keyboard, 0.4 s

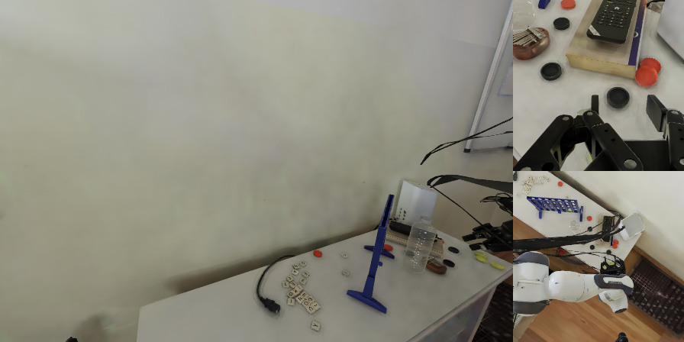R 814 490 661, -72 62 32, 40 0 91, 55. Camera 539, 0 30 95, 100 -1 0

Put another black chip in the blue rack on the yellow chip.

> a20 f21 w10 x1
